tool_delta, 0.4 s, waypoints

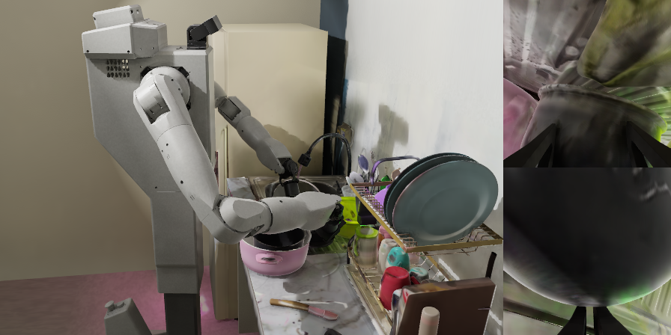R 275 856 1610, 6 81 58, 74 -43 52, 6. L 180 856 1753, 17 76 -62, 77 29 56, 58. Base. Head 0 62. Camera 906, 0 34 94, 100 0 0

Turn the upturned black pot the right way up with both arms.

R498515459493502500499 L462492482515490491501
